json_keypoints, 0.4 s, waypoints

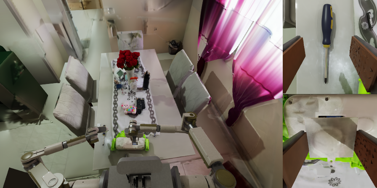R 400 37 128, 0 0 -100, 4 100 0, 53. L 488 336 129, 41 4 -91, 10 -100 0, 53. Camera -73 -2 1302, 64 -2 -77, -4 -100 0
{"right": {"points": [399.5, 37.4, 247.7, 398.5, 0.5, 127.8, 401.5, 73.7, 127.7]}, "left": {"points": [439.1, 331.7, 238.6, 491.9, 300.3, 129.3, 485.0, 372.4, 129.3]}}

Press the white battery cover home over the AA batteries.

{"right": {"points": [400.6, 36.4, 190.4, 399.7, 4.9, 70.4, 402.3, 67.2, 70.3]}, "left": {"points": [438.4, 332.3, 236.0, 490.5, 301.4, 126.4, 484.0, 373.2, 126.7]}}
